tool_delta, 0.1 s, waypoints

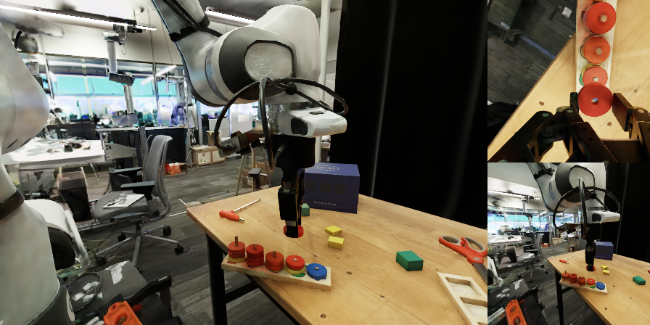R 86 204 406, 2 100 2, 34 -3 94, 36. Camera 319, 0 21 98, 100 2 0

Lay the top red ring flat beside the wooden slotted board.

R416499526503501500464
